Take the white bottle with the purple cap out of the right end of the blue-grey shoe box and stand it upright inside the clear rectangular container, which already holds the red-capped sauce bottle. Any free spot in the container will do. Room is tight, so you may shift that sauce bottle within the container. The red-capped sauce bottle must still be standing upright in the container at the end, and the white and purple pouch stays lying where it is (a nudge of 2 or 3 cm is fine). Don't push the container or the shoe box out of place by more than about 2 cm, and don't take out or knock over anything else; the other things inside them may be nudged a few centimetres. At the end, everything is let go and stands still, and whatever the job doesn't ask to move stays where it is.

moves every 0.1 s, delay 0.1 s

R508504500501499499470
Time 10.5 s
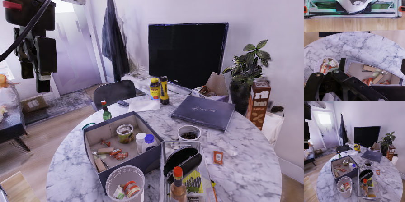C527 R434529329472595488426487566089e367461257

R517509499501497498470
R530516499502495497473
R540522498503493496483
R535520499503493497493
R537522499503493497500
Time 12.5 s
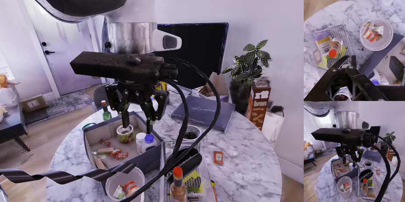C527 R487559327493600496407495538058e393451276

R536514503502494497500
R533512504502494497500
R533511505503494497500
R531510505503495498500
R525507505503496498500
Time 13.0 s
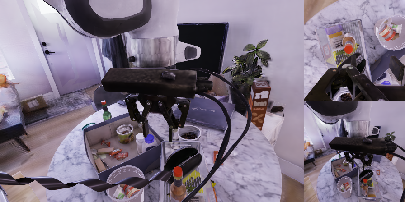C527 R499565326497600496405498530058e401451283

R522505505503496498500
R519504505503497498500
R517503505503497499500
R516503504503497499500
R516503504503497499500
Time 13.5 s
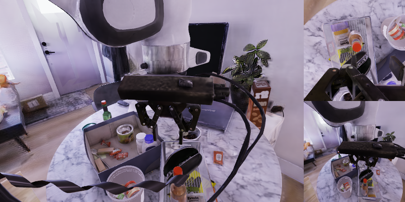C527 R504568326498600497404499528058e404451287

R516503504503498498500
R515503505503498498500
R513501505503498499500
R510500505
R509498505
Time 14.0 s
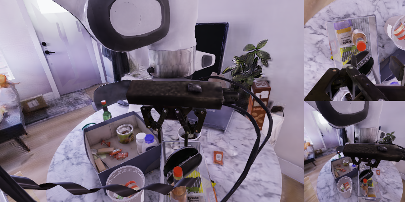C527 R506569326499600498403499526058e406451289

R508498505
R507498505
R506498504
R505498503
R504499502
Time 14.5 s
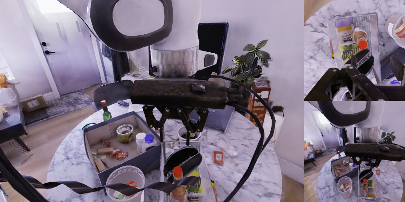C527 R508569327499600500403499525058e407451290

R502500501
hold
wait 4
R500508501
R500517501
R501531502
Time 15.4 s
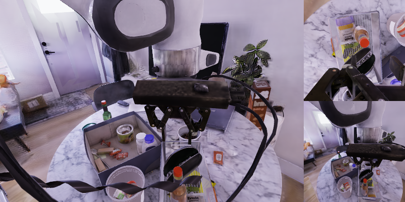C527 R509569327500600501403499525058e408452291

R500543501
R499552500
R498553499
R497546499
R497539499
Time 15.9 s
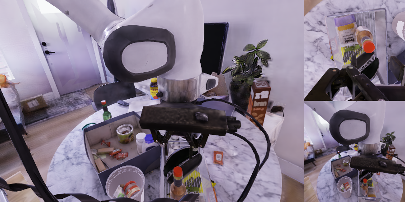C527 R510584328500600501403499525058e414454298

R497531500
R496525501
R495521501
R494516502
R494514501
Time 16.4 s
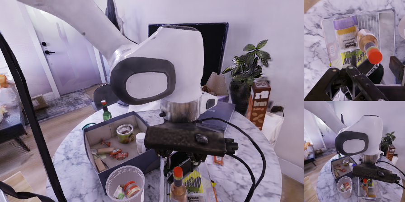C527 R511594328500600500403500525058e420457306

R494512501
R494512501
R493512501
R493513501
R493510500
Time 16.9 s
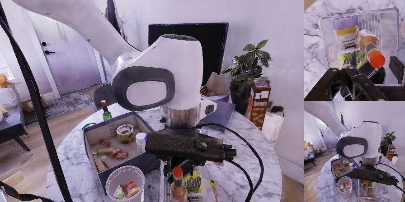C527 R511598328500600500403500525058e422458308

R494507500
R494504500
R494503500
R494502500
R494502500
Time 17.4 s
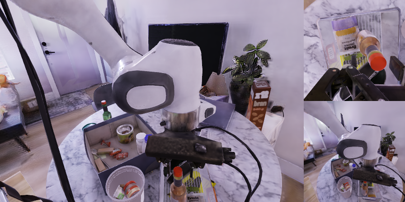C527 R511599328500600499403500525058e423459309

R494501500
R495500500
R496499500
R497498501
R498497501
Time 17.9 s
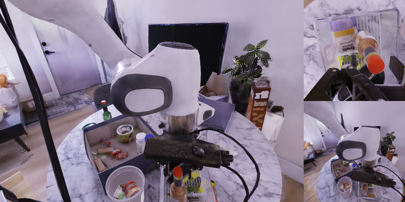C527 R510601328499600500403499525058e423459309

R499497501
R499497501
R499498500
hold
hold
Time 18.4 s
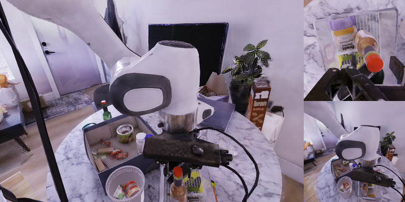C527 R509600328500600500403500525058e422458308

hold
hold
hold
R500500500499500500460
R500500500499500500460
R500500500499500500460
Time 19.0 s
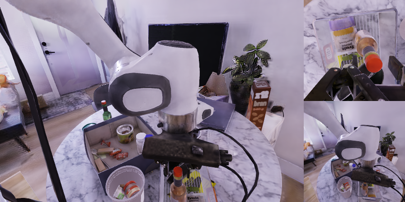C527 R509600328500600501403499525050e422458308

R500500500499500500460
R500500500499500500464
R500500500499500500474
R500500500499500500474
R500500500499500500474
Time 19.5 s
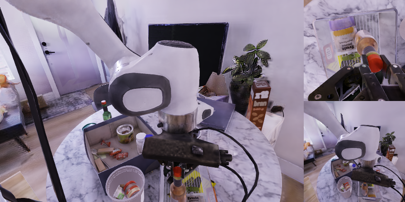C527 R509600328500600500403499525027e422458308

hold
hold
hold
hold
R494501507
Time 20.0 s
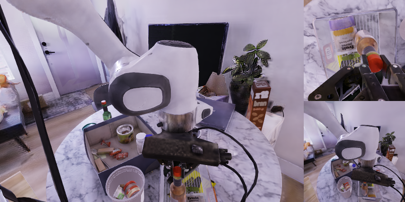C527 R509600328500600500403500524026e422458308

R489502513
R488502515
R486503518
R487503517
R487503516
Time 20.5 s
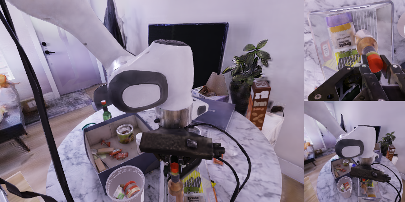C527 R507600332500600499403500525027e421458309

R489503513
R491503512
R493503512
R494503513
R495503514
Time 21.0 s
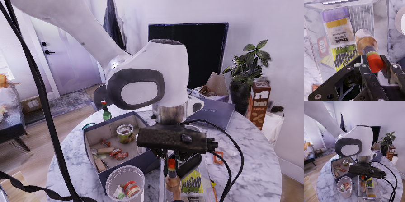C527 R506600336500600499403500525027e421458310

R496503515
R497503512
R498503510
R499503507
R499503506
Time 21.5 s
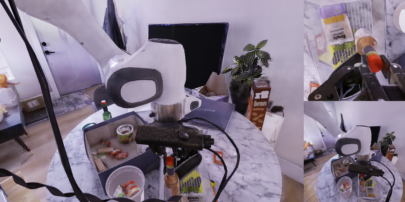C527 R505600338500600499403500525027e420458310

R499503505
R500503504
R500503502
R501503501
R501503500
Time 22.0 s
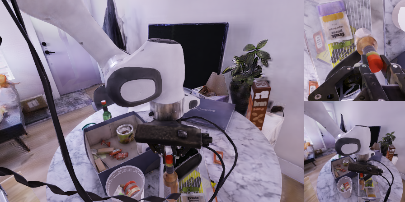C527 R504600339500600499403500524027e420458310

R501502500
R501502500
R501502500
R501502500500501500532
R501502500500500500532
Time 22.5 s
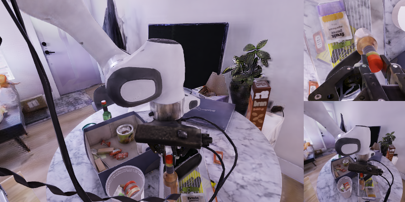C527 R504600339500600500403500525026e420458310

R501502500500500500532
R502501499500500500523
R504499497500500499514
R505498498500500499505
R505497498
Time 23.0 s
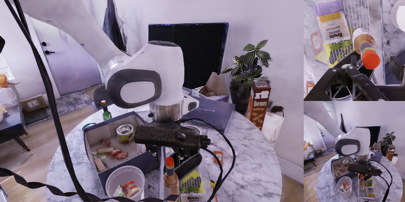C527 R504601340499600500403499525058e421458311

R503498499
R502499499
hold
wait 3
R500491499
R500482499
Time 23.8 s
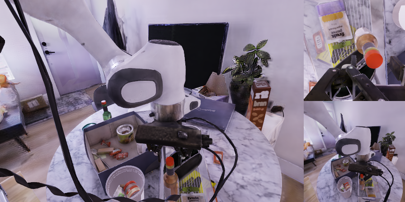C527 R505601340500600500403500526058e421458310

R499467500
R496453501
R487451513
R479455525
R475465529
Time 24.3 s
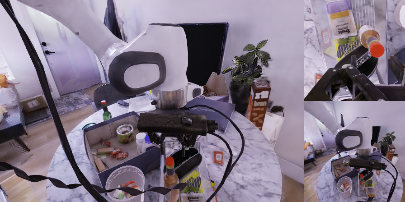C527 R507589342502600500403502524058e417456306

R472479535
R471489538
R471495539
R472501541498501502500
R473504541498502502500
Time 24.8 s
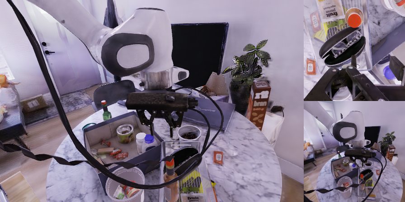C527 R499585356501600502403501524058e413454305

R476507539498502502500
R480511536498502502500
R484513531
R487513527
R489512524
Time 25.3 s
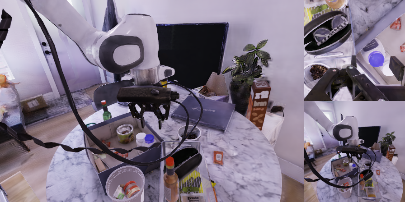C527 R492588368501600500403500523058e413455309

R492509519
R494508516
R495507514
R495506514
R494506514
